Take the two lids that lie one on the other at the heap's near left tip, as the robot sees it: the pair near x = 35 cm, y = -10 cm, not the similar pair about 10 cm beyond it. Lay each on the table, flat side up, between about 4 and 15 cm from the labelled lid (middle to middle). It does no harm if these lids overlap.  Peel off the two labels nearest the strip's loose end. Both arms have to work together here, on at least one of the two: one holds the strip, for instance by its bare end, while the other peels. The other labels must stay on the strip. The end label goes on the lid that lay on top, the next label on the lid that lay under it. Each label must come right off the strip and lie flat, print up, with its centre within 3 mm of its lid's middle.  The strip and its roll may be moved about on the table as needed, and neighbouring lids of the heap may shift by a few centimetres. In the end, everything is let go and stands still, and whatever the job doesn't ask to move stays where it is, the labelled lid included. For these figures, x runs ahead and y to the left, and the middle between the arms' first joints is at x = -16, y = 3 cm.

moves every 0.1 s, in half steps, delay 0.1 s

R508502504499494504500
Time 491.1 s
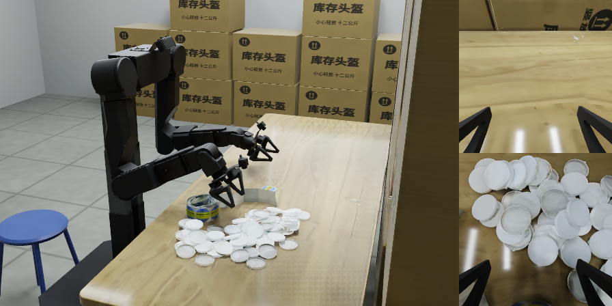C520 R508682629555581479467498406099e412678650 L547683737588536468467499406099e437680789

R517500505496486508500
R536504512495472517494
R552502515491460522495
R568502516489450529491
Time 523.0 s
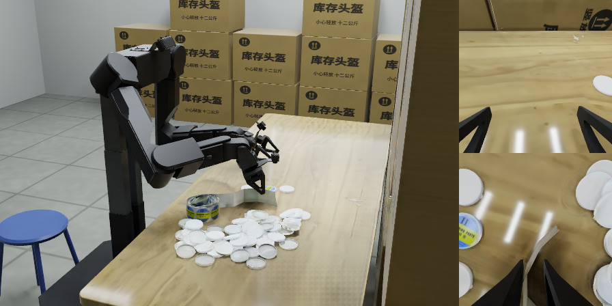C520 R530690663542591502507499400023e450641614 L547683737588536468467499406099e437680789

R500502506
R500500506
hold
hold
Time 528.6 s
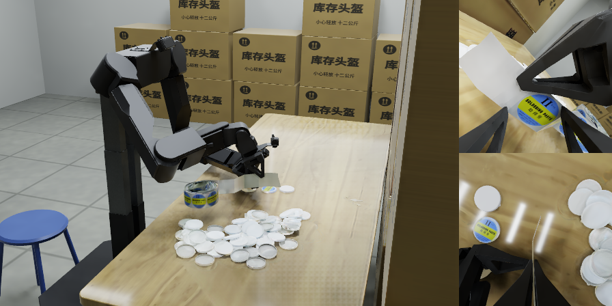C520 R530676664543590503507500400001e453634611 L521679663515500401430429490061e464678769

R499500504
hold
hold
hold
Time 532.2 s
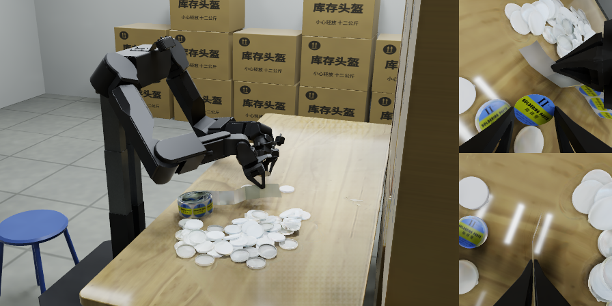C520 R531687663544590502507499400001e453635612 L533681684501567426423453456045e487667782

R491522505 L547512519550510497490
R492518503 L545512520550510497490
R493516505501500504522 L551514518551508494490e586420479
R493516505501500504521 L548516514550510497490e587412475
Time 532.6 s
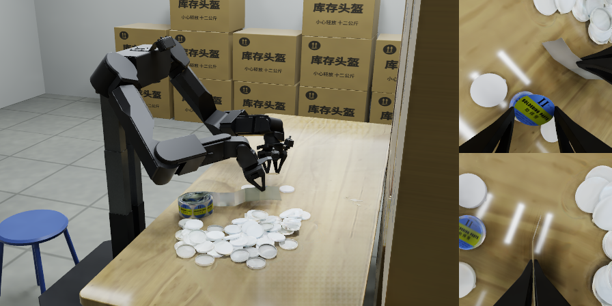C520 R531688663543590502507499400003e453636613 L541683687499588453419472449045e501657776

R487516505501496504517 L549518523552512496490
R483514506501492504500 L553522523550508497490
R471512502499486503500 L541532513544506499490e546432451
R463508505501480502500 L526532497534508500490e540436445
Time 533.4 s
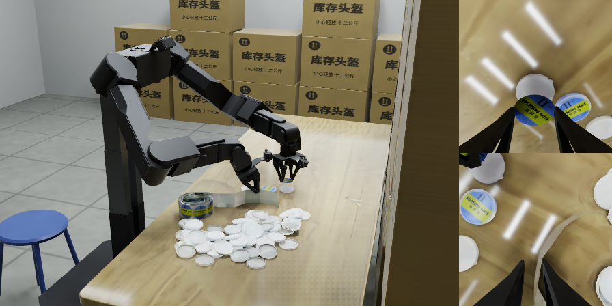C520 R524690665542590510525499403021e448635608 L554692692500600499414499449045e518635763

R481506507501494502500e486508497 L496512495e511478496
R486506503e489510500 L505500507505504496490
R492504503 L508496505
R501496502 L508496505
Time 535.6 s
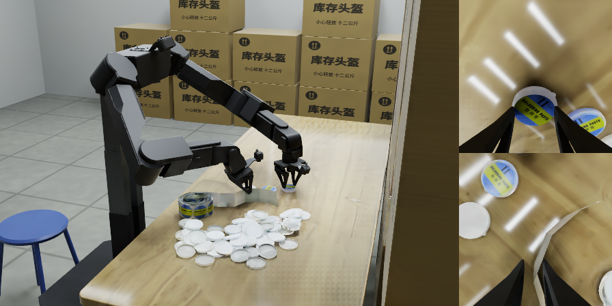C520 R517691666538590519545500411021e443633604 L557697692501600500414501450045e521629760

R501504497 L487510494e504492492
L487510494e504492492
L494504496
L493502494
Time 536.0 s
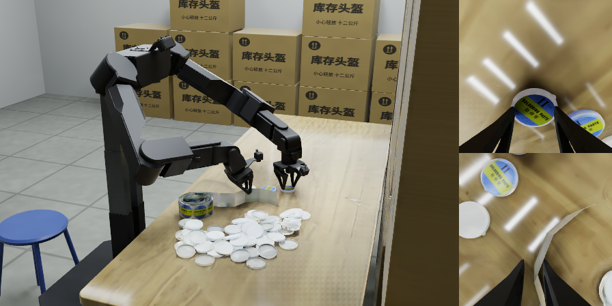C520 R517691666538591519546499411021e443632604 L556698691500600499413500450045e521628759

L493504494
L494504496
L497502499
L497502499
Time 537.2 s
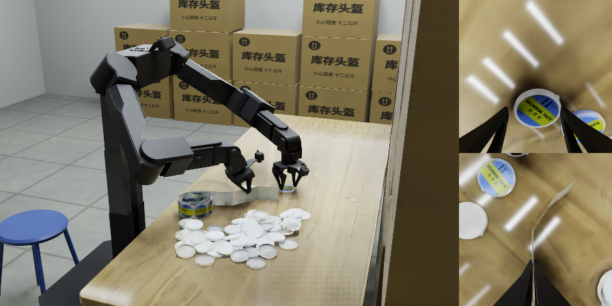C520 R518691665537591519545500411001e444632604 L556699691500600500413500450060e521628759

hold
L499492498
L499484498
L490472495492498501500
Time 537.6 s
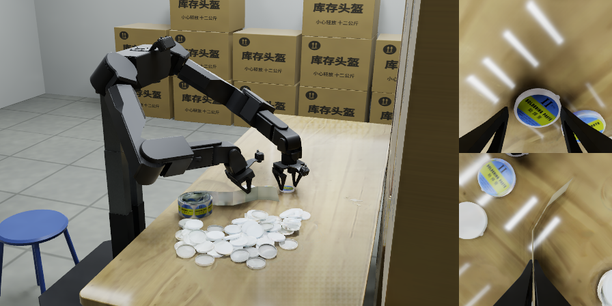C520 R518691665537591519545500411001e444632604 L555699691500600500414500449060e521628760

L484456491485496499500
R501492497 L469446486469492496500e505496566
R502488495 L458442485456486495500e499508585
R507472489 L438450488450486491500
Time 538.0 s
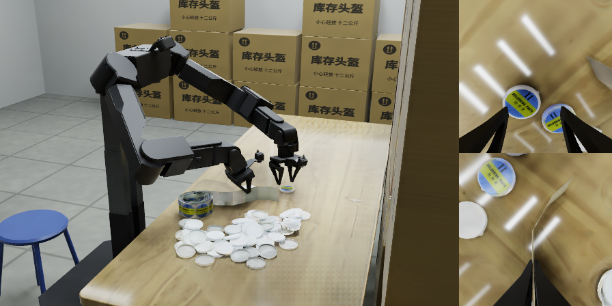C520 R518691665537591519545500411001e444632604 L552690687502599485418493444060e521629766

R510458481 L414458474439486497500
R517446470 L404460469435486496500
R521442465502500493499 L413456472434482494500
R519444465502500493499 L419458476436482494500
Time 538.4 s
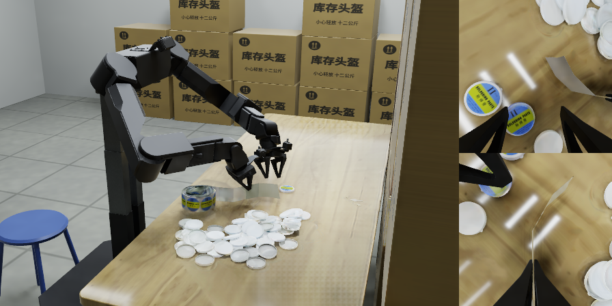C520 R518686662536591519546500411001e443628602 L538683681512584448425474440060e514641781

R519446465 L420464478438482495500
R516456475 L423468481438480495500
R515466482 L425470481437478495500
R507480489 L422478478437480495500e374590512
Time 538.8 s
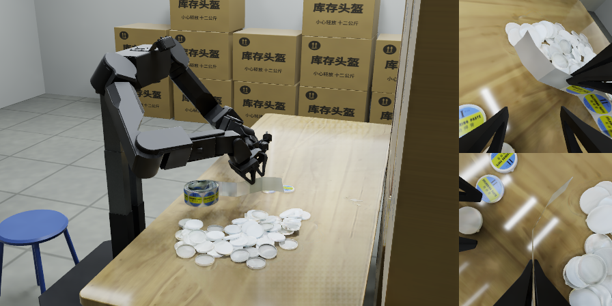C520 R521678657537591519546500411001e442624599 L524678676527553420432452445060e497658789

R505486492 L419480470437480497500e368584495
R505488492 L431490470444480499500
R506488493 L447498471452482498500
R506488493 L480514463468486499500
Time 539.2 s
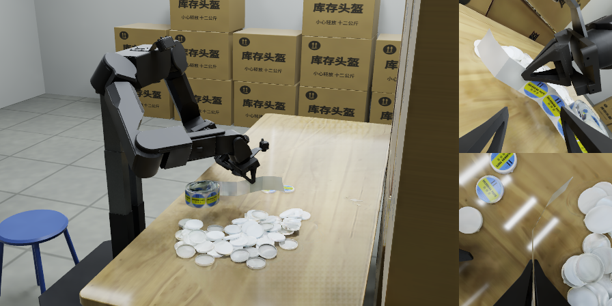C520 R521678656537591519546500411001e442623599 L509673669539513409435434463060e475672788

R504492494 L499530456479488501500
R501496497 L520532455492492501500
L525530452
L528520466
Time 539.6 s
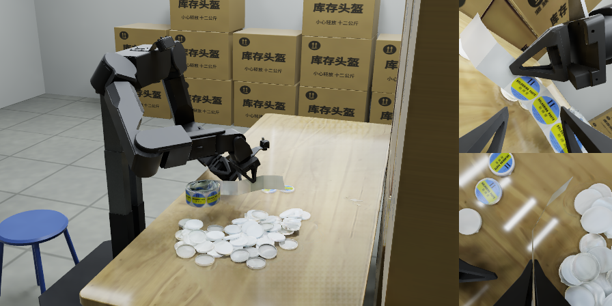C520 R522677656538590519546500411001e442623598 L507677661544500410438428469060e469676780

L527506475
L513502489
L509500495
L506494498
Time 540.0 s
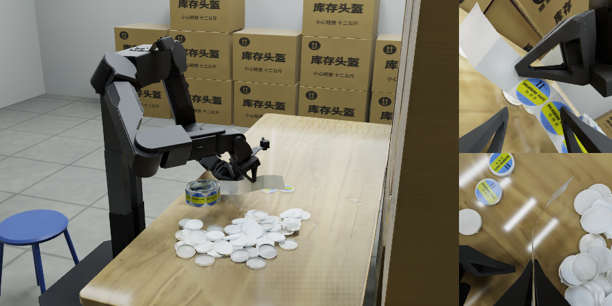C520 R522676656538590519546500411001e442623598 L510679657545501411438428468060e470676775

L506494498
L506494498
L506494498
L506494498
L506496500
L504498501
hold
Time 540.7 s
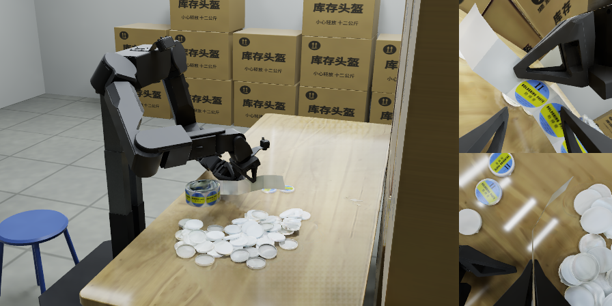C520 R522676656538590519546500411001e442623598 L510679656545501411438429468060e471676775

hold
L505498496499498498500
L508498493
L512500485499496498500
L517500481497492499500
L515502482497494499500
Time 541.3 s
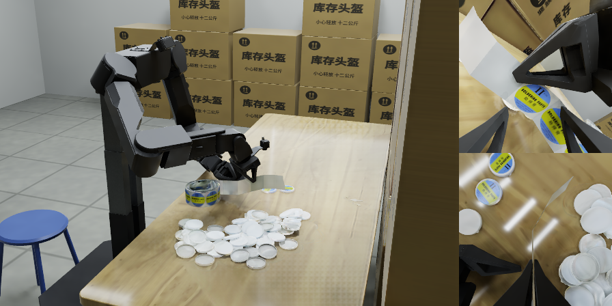C520 R522676656538590519546500411001e442623598 L511678655547499411437429468060e471676773

L512502487500496500500
L512504498
L507502502
L503500503
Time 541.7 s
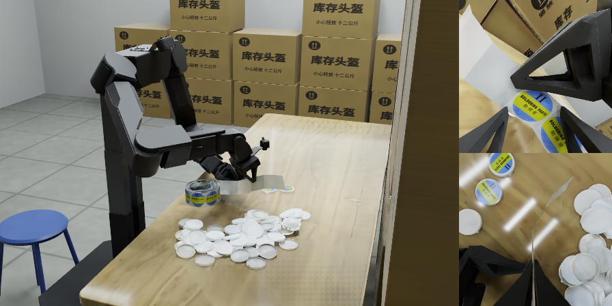C520 R522676656538590519546500411001e442623598 L513679652548498412438429467060e472676769

L503500503
L504500501
L503500497
L505500492
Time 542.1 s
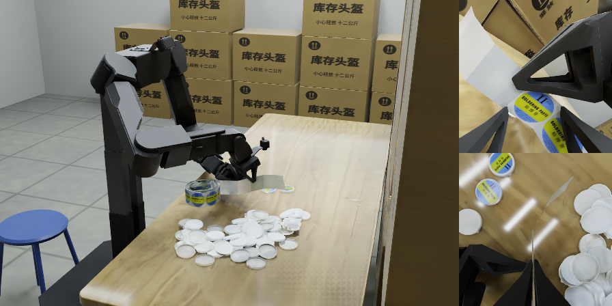C520 R522676656538590519546500411001e442623598 L513679652549499413438429467060e472676769

L508498486
L508498486
L507500489
R498504507 L506500493
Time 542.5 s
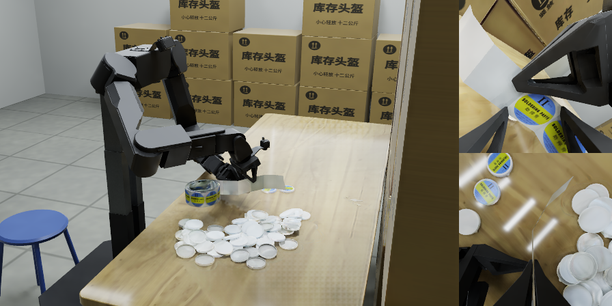C520 R522676654539590519545499411001e442622598 L514678650548498413438429467060e472675768

R498504505 L506500498
R499504503 L506500500
R499504503 L504500501
R499504503 L504500501
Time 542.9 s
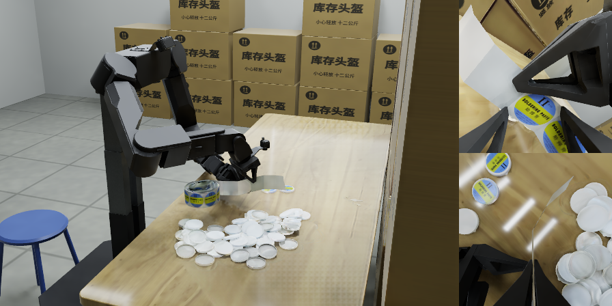C520 R522676654539590518545499411001e441622598 L514678650548498412438429467060e472675767

L504500501
L504500501
L504500501
L504500501
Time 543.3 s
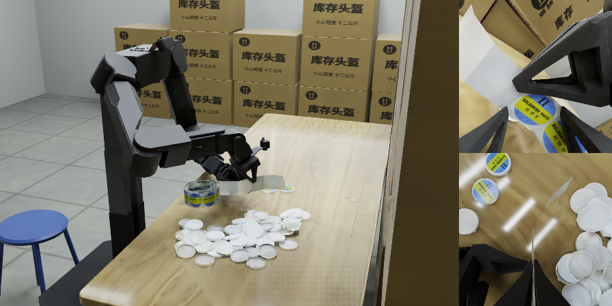C520 R522676654539590518545499410001e441622598 L514678650548498412438429467060e472675767

hold
hold
hold
hold
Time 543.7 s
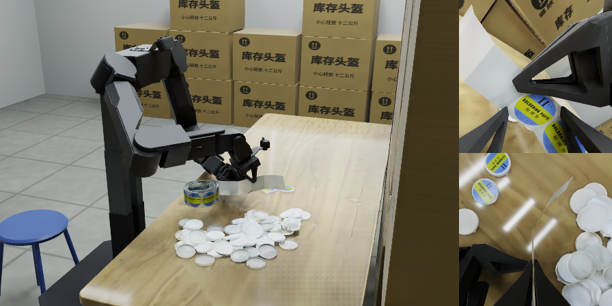C520 R522676654539590518545499410001e441622598 L514678650548498412438429467060e472675767

hold
hold
hold
hold
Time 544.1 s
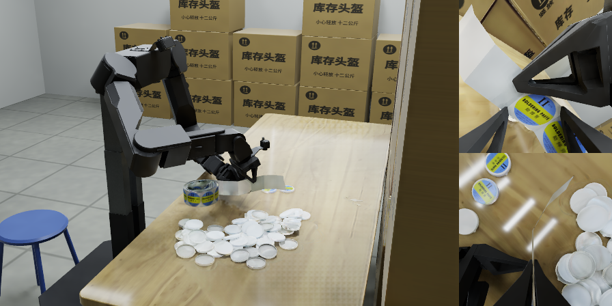C520 R522676654539590518545499410001e441622598 L514678650548498412438429467060e472675767

hold
hold
L504500501500498500477
L503500501500498500477
L500498500500500500487
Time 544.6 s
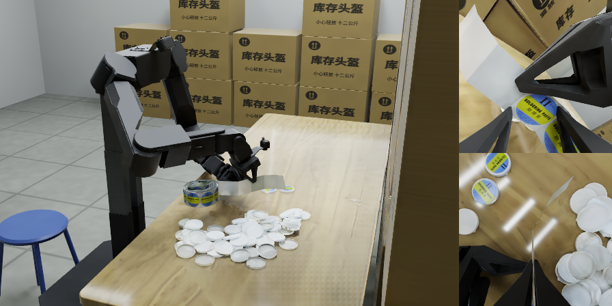C520 R522676654539590518545499410001e441622598 L514679650549499413438429466048e472675767

L503500501500500500492
L503498501500500500492
L503500501500500500492
L499498504
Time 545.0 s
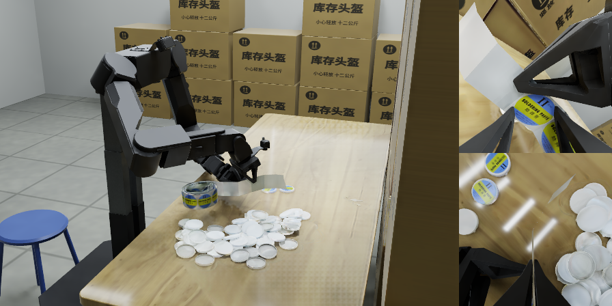C520 R522676654539590518545499410001e441622598 L514679650549499413438429466045e472675767

L497500510
L492500518
L487502528
L476502541
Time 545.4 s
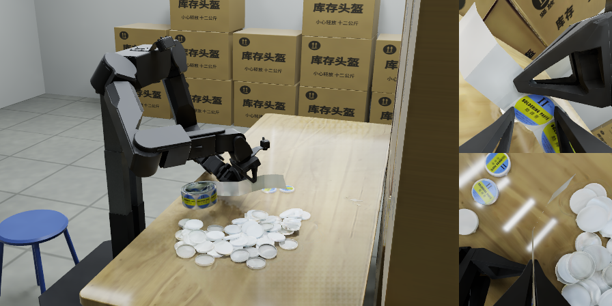C520 R522676654539590519545499411001e441622598 L514678650549499413438429466045e472675768

L470500551
R498502490 L469502554508502504490
R499502492 L471504555515502505490
R501502496 L478496555524504508490
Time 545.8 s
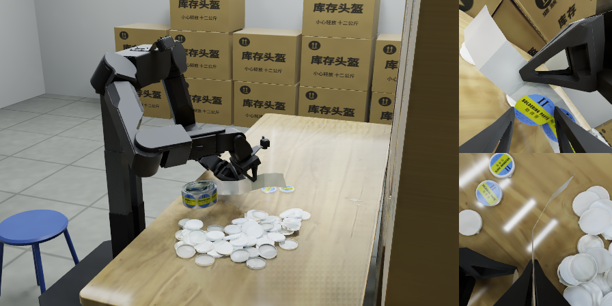C520 R522676655539590519546499411001e442622598 L512679657549503413439430463045e470676774

L481496552533508514490
R499512498 L486488548535508513490
R499520498 L491488544537508514490
R499546496 L495484538539510513490
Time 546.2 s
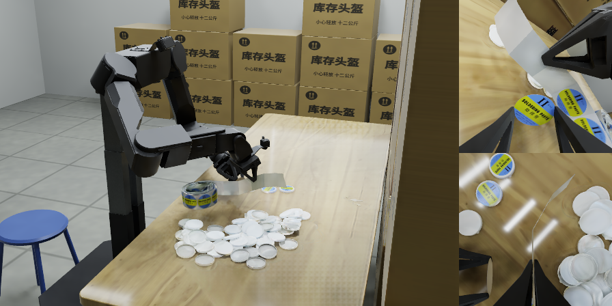C520 R522676656539590520546500411001e442623598 L511682667545533417447434446045e472675780

R500564494 L495484534538512512490
R495570493498502505499 L493492534541512513490e563468496
R496564501 L497500537543510514490e567462490
R501540502 L498502535542510515490
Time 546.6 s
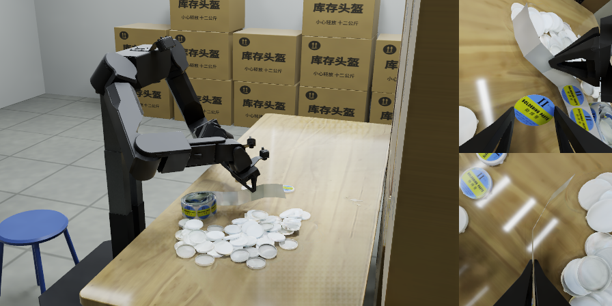C520 R522686654539590519545500411001e441626599 L512682675534563430452447430045e484669779

R500528500 L502504535543512512490
R500518500 L507510538545512513490
R498512501 L511516541545510513490
R499510503498498501540 L518522543547508513490
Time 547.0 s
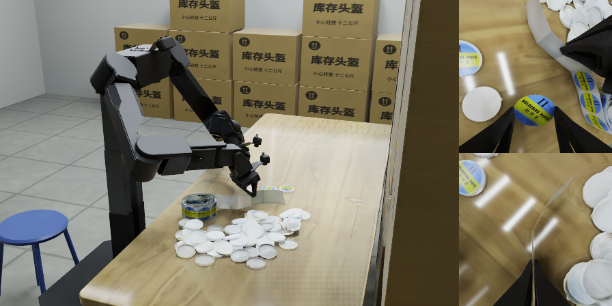C520 R522689654538590519544500410001e442628600 L512681681520584449453463420045e500657774

R499508503498498501540 L520528548550508514490
R499500503498500501534 L523530547550506514490
R499492503498500501514 L522532547550506516490e564408472
R502472499 L518542544543504514490e550422473
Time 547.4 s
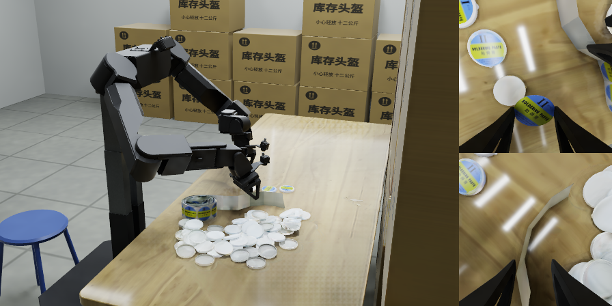C520 R522690654538591518544499410041e442627600 L515683687506597477452483414045e513643769

R507452495 L527542539536504506490
R519436476e493478486 L512552532526502507490
R533426456e494472483 L500556523517502506490
R539432432 L488548515510502505490e504494492
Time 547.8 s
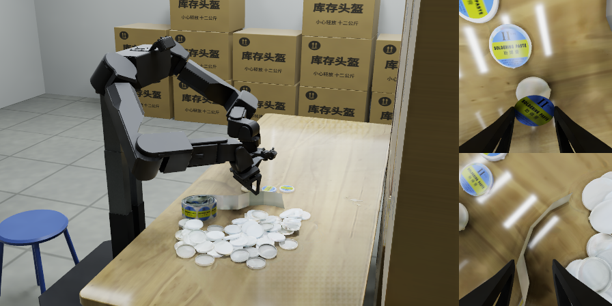C520 R522684654536591520547500412043e442625600 L520688692502600496451498413045e520632765

R543438414499506496500 L484540508506502504490e505490490
R535454427499506498500 L488524509506506500490
R528466443499506498500 L494508502
R514482469 L491508503
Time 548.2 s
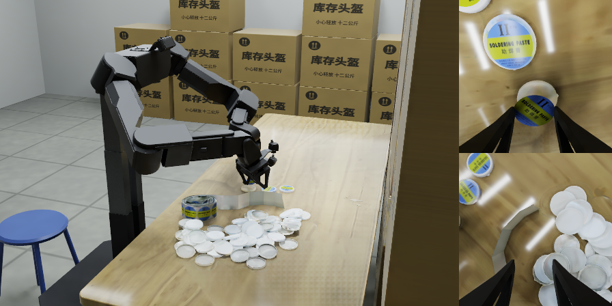C520 R528674643537591520547500412043e442620597 L520693694501600499451499413045e520631764

R508486482 L489510504e504490494
R504488488 L489510504e504490494
R505488490 L494508507
R505488490 L491508503
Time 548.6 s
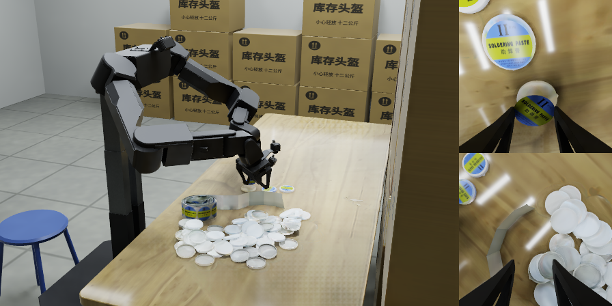C520 R529674642536591520547500412043e442619597 L520694694501600499451500413045e521630763

R505488490 L489508504
R505490490 L492506503
R504494494 L494504502
L496502501
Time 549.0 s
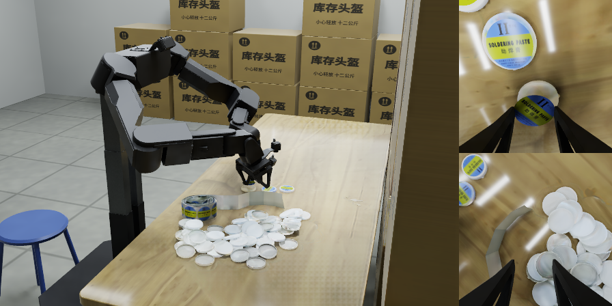C520 R529673640537591519546500411043e442618596 L519694694501600500450500413045e521630763

hold
hold
hold
hold
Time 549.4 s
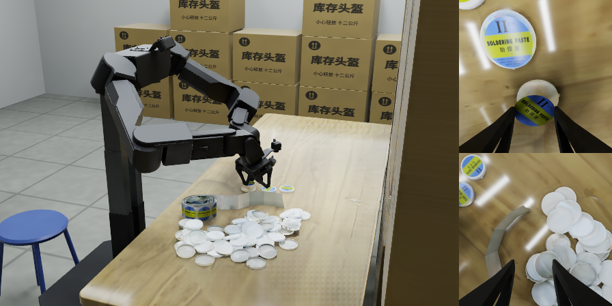C520 R530673640537591519546500411043e442618596 L519694694500600500450500413045e521630763

L499502498
L501506497
L502510495
L501514491e503492486
L499516492e503490484
L505510496
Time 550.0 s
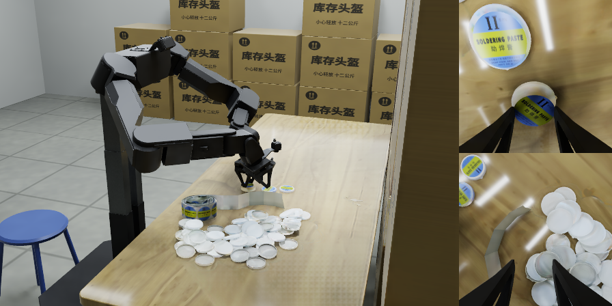C520 R530673640537591519546500411043e442618596 L518697693498600500450499413045e521630762

L514494493
L509496495
L507496495
L507496495
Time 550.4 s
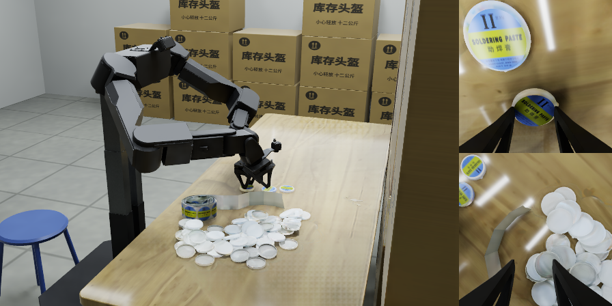C520 R530673640537591519546500411043e442618596 L518698693499600500450500413045e521629761

L507496495
L505496496
L503496497
hold
hold
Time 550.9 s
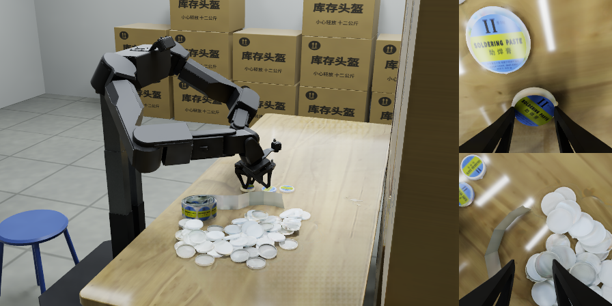C520 R530673640537591519546500411043e442618596 L519697693500600500450500413045e521629761

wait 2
L502502499
hold
L500506500
L498508501
L496508499
L496508499
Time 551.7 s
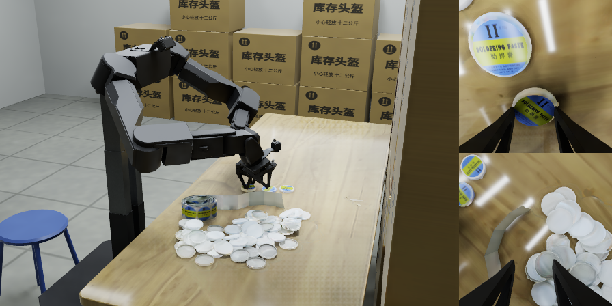C520 R530673640537591519546500411043e442618596 L520698693500600500450500413045e521629761

L496506499
L496506501e501496497
L496506501e501496497
L499504504
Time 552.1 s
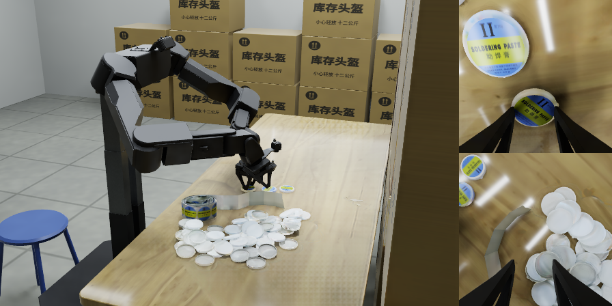C520 R530673640537591519546500411043e442618596 L519698692499600499450499413045e521629761

hold
hold
hold
L498502501500500500516
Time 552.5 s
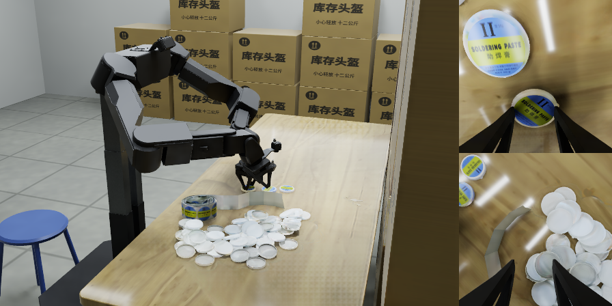C520 R530673640537591519546500411043e442618596 L519698692500600500450500413045e521629761

L498502501500500500516
L496502501501500502513
hold
hold
